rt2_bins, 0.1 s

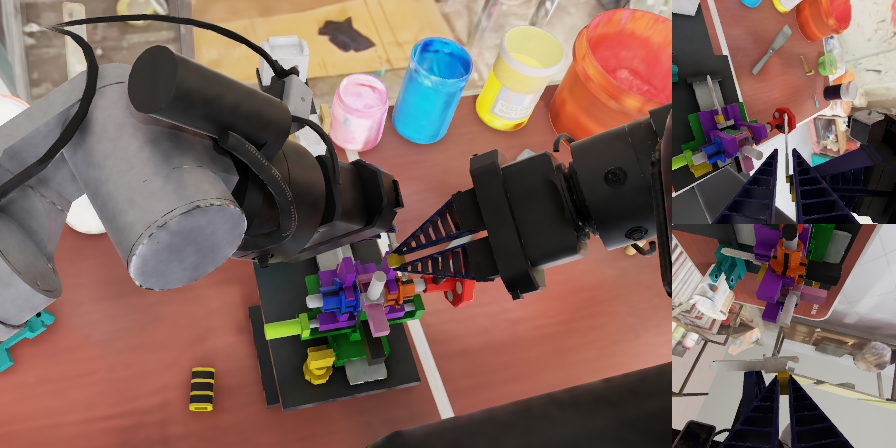R 281 -6 357, 20 71 -68, -96 0 -29, 11. L 316 2 356, 20 -71 -68, -21 -71 68, 17. Camera 38 198 856, 49 -26 -83, -28 -95 14

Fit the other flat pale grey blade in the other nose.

0 128 128 128 128 128 128 255 128 128 128 127 128 128 222
